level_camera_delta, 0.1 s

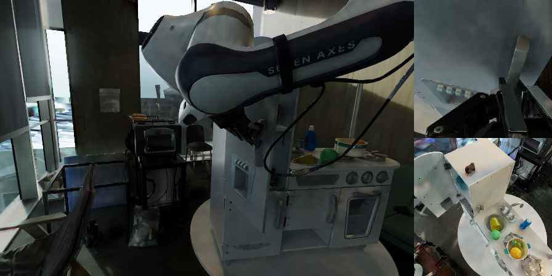R 128 120 526, 64 62 46, 57 2 -82, 15. Camera 282, 1 21 98, 100 -3 0

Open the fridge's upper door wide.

R447499500495511502486
